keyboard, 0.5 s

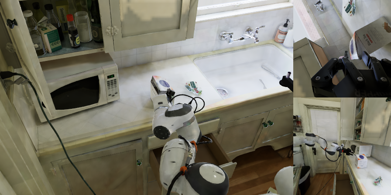R 103 889 994, 13 25 96, -47 87 -16, 42. Camera 1075, 0 68 74, 100 0 0

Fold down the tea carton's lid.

> a6 f11 w45 e2
